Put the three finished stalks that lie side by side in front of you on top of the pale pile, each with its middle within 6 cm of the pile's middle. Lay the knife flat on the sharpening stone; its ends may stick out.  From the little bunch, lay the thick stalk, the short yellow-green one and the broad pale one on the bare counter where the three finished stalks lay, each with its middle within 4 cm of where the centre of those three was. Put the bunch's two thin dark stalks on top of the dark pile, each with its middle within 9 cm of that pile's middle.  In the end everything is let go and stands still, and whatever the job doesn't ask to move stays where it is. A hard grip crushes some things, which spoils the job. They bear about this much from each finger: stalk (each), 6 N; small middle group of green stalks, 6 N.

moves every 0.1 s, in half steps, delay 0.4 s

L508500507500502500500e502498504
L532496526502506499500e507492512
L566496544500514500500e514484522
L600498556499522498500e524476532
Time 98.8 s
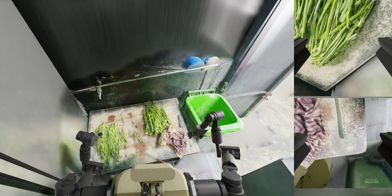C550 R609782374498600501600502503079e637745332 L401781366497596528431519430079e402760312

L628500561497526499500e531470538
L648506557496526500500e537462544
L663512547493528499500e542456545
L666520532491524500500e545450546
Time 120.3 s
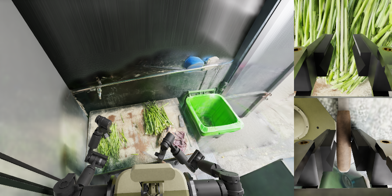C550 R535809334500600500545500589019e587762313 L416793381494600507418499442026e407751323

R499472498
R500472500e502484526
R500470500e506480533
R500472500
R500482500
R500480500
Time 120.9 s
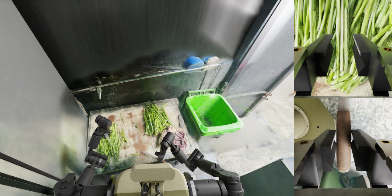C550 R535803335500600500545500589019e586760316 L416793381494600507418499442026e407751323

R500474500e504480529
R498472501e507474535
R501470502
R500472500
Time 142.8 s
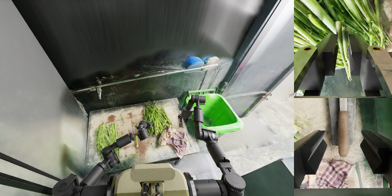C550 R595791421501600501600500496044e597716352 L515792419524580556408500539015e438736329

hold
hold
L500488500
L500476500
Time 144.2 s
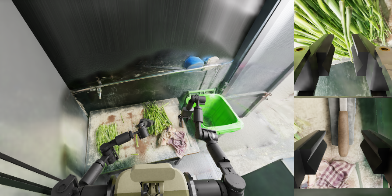C550 R595791421501600501600500496044e597716352 L516784418524579556408500540022e436731332

L444542450490474503500e486538482
L426548437488468504500e482548475
L410546428488460504500e480554470
L398540423490454503500e478556464
L390534421492452502500e478558459
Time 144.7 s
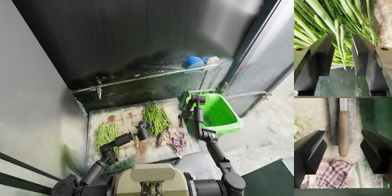C550 R595791421501600501600500496044e597716352 L508790411517583554404501528022e435735330

L382528415492448502500e476558456
L386520413496448502500e480552454
L390512416498448501500e478548455
L400508422498454501500e482540458
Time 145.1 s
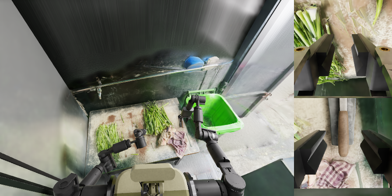C550 R595791421501600501600500496044e597716352 L487798395498587550400500494022e430746323

L416504431501460502500e485532463
L438502447501470502500e488524473
L463500470500484500500e493514483
L485502490500494500500e496506493
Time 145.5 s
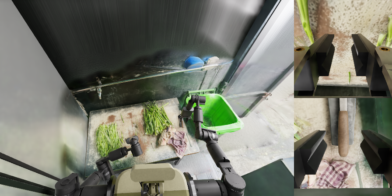C550 R595791421501600501600500496044e597716352 L464800378479587544410500457022e426756315

L496502497
hold
hold
hold
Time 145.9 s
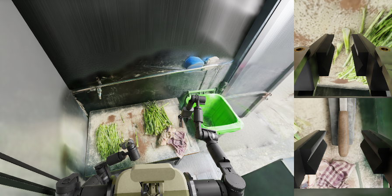C550 R595791421501600501600500496044e597716352 L455800371472587540417500444022e424760310

L495516507500496500500e495502498
L482544521500492500500e482506496
L476550522500492500500e479506495
L487524509e490502498
L498506501
hold
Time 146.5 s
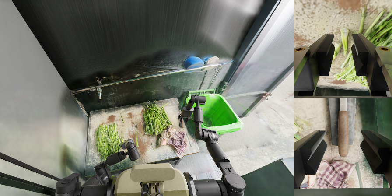C550 R595791421501600501600500496044e597716352 L453805373471587540419500441022e423760310

hold
hold
L500500500500500500491
L500500500500500500491
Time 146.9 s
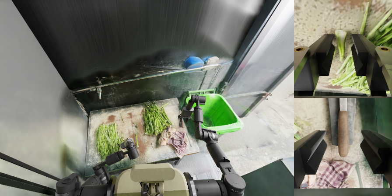C550 R595791421501600501600500496044e597716352 L451808374470587539420499440022e421761309

L500500500500500500493
hold
hold
hold
L500488500
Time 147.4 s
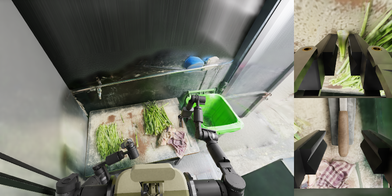C550 R595791421501600501600500496044e597716352 L451808374470587539420500440013e421761309

L500476500
L500472500
L501470502
L501472502e496484522
L501474502e494482523
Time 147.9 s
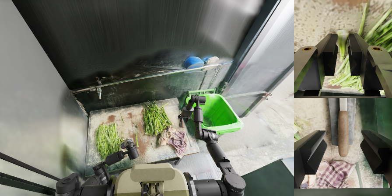C550 R595791421501600501600500496044e597716352 L450806374469587539421499439013e421760310

L498486501
hold
hold
hold
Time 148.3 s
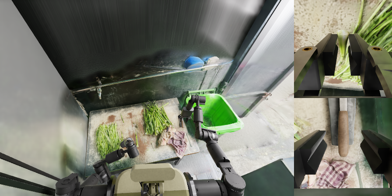C550 R595791421501600501600500496044e597716352 L451800374470587539420499440013e422758313

L527500508499506498500e510490510
L595502524499520498500e534464534
L659504535499532498500e563434555
L680504536500536500500e577412559
L661502530501530502500e579404551
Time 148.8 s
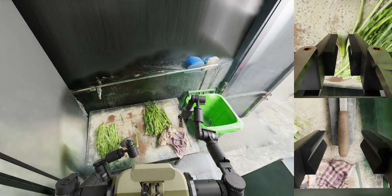C550 R595791421501600501600500496044e597716352 L452800375470587539419499441013e424754316

L619500523502520499500e566416535
L566496517502510499500e542446519
L524496510e519476506
L504498503
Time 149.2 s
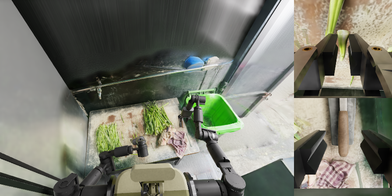C550 R595791421501600501600500496044e597716352 L486802382480588544408499461013e435742325

hold
hold
hold
L498514501e503510494
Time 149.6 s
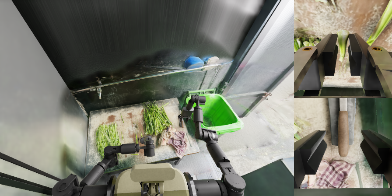C550 R595791421501600501600500496044e597716352 L496801383483587546406500466013e442734328

L491542505e500528482
L488546504501500502500e499530480
L493524499e502514490
L500504500
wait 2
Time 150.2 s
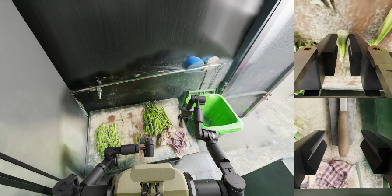C550 R595791421501600501600500496044e597716352 L494807384483587546406500465013e442736327

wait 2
L500500500500500500510
L500500500500500500510
L500500500500500500509
hold
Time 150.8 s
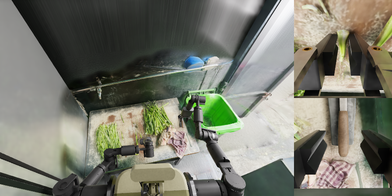C550 R595791421501600501600500496044e597716352 L494808384482587546406499465013e442738326

hold
hold
hold
L500488500
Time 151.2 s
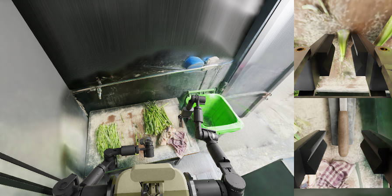C550 R595791421501600501600500496044e597716352 L494808384482587546406499465022e442737326

L500476500
L500472500
L500472500
L500472500e497470520
L500484500e498474517
L499496503
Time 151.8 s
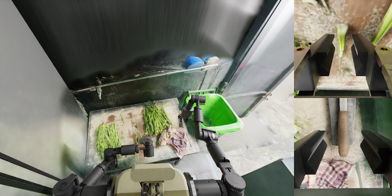C550 R595791421501600501600500496044e597716352 L494804385482587546406499465022e442736327

hold
hold
hold
L485502497496500500500e487508500
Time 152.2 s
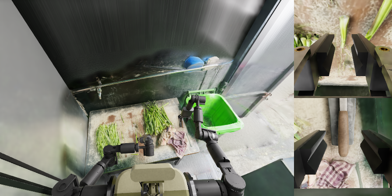C550 R595791421501600501600500496044e597716352 L495800384483587546406499466022e441732329

L443510492485500497500e448530500
L392514489478500493500e402554495
L349510492477498492500e373566484
L325502496482496492500e370564469
L334496495489494492500e385552464
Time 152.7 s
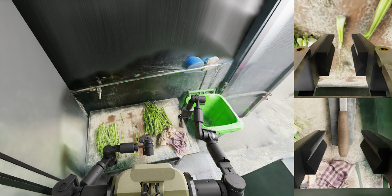C550 R595791421501600501600500496044e597716352 L490801383484589542406498467022e435736329

L384496494494494497500e426532471
L452498499e473512487
L493500499
hold
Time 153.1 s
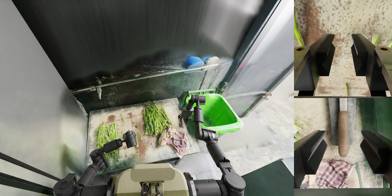C550 R595791421501600501600500496044e597716352 L456801382489595529406500466022e414746326

hold
hold
L501514506e503506494
L503540514502496499500e508516485
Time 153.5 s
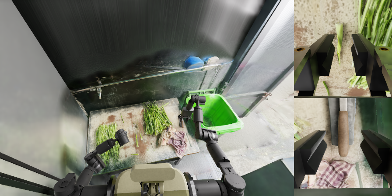C550 R595791421501600501600500496044e597716352 L449801382488595528407499463022e407750322

L502546512e509518484
L503522505e507508492
L501504502
hold
hold
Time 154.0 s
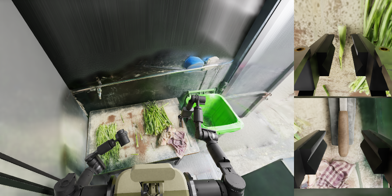C550 R595791421501600501600500496044e597716352 L449807384488595528407500462022e408751321

hold
L500500500500498500489
L500500500500498500489
L500500500500500500491
hold
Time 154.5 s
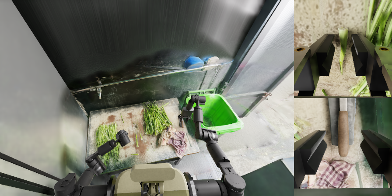C550 R595791421501600501600500496044e597716352 L449808384488595528407500462022e409752320

hold
hold
L502488499
L500476500
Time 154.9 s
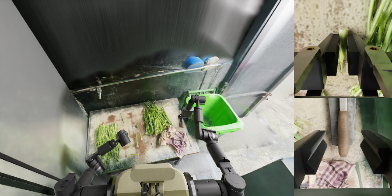C550 R595791421501600501600500496044e597716352 L449808384488595528408500462010e409752320

L500472500
L500470500
L500472500
L501474502
L501486502
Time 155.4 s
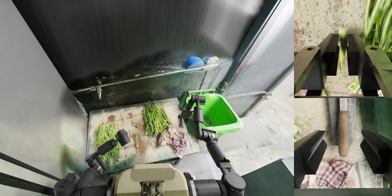C550 R595791421501600501600500496044e597716352 L449805384487595528408499462010e409751321

L500496500
hold
hold
hold
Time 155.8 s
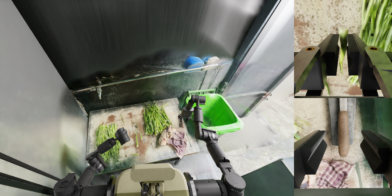C550 R595791421501600501600500496044e597716352 L449800384488595528408499462010e410750323

L529504496e519496506
L601510480497504499500e562484515
L668512463497508499500e605468519
L688508452e625456513
L666500450503504501500e617456503
L606496466e578468497
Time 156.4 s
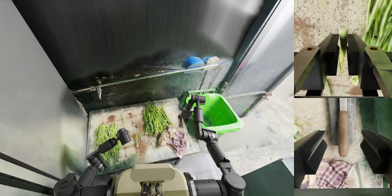C550 R595791421501600501600500496044e597716352 L458801382488595527408499462010e417747324

L543496486e530486497
L507500496
hold
hold
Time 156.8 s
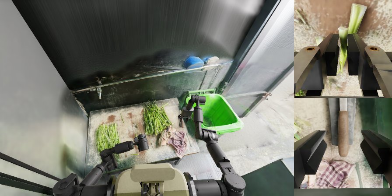C550 R595791421501600501600500496044e597716352 L493802372490595528406500465010e436741326

hold
L498512501e501508493
L496538502e502522483
L497544499e503524480
L497522499e503512489
L500506500
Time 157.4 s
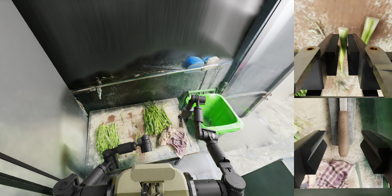C550 R595791421501600501600500496044e597716352 L493802373489595529406500465010e439740325

hold
hold
hold
L500500500501500502511
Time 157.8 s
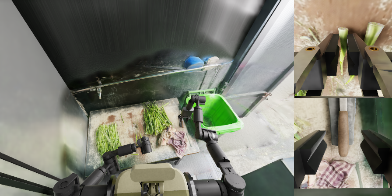C550 R595791421501600501600500496044e597716352 L493807373489595529406500465010e439743323

L500500500501500502511
L500500500500500500509
hold
hold
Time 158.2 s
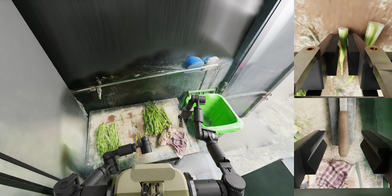C550 R595791421501600501600500496044e597716352 L492808373489595529406499465012e439743323

hold
hold
L500488500
L500476500
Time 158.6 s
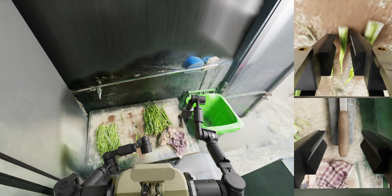C550 R595791421501600501600500496044e597716352 L492808373488595529406499465019e439743323

L500472500
L500470500e491470525
L502472499e489464531
L503470501
L499470503
L500472500
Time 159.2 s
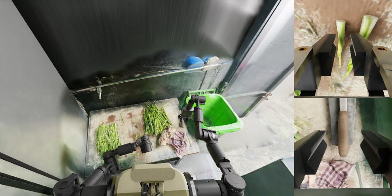C550 R595791421501600501600500496044e597716352 L493802372488595529407499464019e439741325

L500484500e494480514
L500496500e493484513
hold
hold
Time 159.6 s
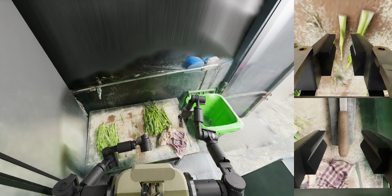C550 R595791421501600501600500496044e597716352 L492797373488595529407499464019e439736328

hold
hold
hold
hold
